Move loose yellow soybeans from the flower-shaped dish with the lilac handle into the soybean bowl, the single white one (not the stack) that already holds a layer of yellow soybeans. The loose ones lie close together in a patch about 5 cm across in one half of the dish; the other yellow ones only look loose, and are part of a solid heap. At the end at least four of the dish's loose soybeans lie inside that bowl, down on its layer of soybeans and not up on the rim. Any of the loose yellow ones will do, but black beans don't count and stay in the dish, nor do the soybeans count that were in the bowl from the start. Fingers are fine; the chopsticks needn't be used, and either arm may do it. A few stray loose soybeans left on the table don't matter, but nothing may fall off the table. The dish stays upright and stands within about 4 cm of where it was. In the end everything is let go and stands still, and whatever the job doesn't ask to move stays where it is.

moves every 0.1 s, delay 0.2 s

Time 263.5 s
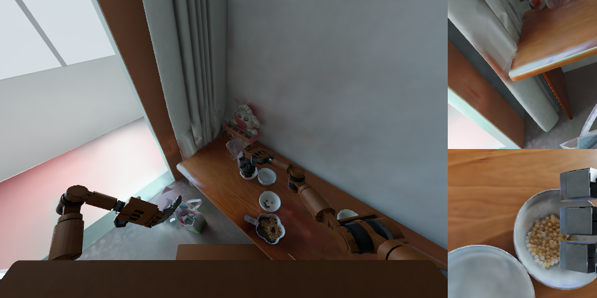C548 R536694378491582444477444420052e596629277 L402693337468526591594501533121e390641244 E500547

R505499495
R504499495
R504499496500500499508
R503499497500500499508
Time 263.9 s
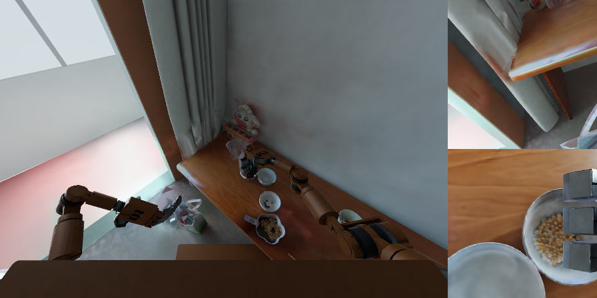C548 R538693376490582444478444421056e598631275 L402693338468526591594501533121e390641244 E500547

R503499497
R503499497
R503499497
R502500497
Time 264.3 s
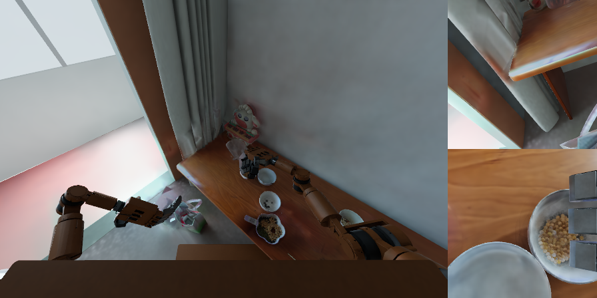C548 R539692374491583444477444420064e600632273 L402693338468526591594501533121e390641244 E500547

R500500500
R500500500
hold
hold
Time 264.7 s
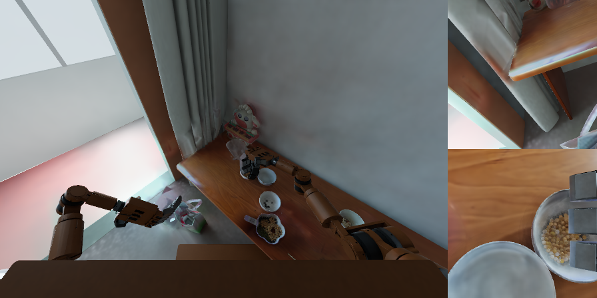C548 R540692374491582444477444421064e601633272 L402693338468526591594501533121e390641244 E500547

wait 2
R501493499500500500509
R501487499500500500509
R504485496500500500510
R507483492500500500509
R505485495501499498500
